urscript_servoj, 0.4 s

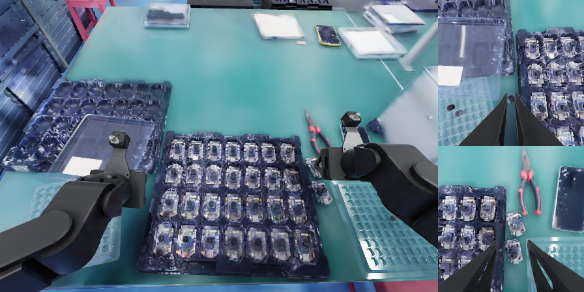R joints -50 41 65 -75 -70 -30 51, 565 -307 80, 44 2 -90, -2 -100 -3, 51. L joints 51 -30 -78 90 67 53 -41, 531 150 79, 57 -4 -82, -9 -100 -1, 12. Camera 330 -21 518, 55 -4 -83, -2 -100 3
servoj([-0.8758, 0.7083, 1.1348, -1.3022, -1.2262, -0.5258, 0.8918]) # right
rq_move(125) # right
servoj([0.8936, -0.5269, -1.3698, 1.5682, 1.1756, 0.9255, -0.7242]) # left
rq_move(223) # left

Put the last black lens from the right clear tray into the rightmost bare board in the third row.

servoj([-0.8424, 0.8884, 1.1402, -1.3454, -1.2470, -0.3348, 0.8922]) # right
rq_move(123) # right
servoj([0.9134, -0.3286, -1.3679, 1.4655, 1.1566, 1.1058, -0.7357]) # left
rq_move(238) # left
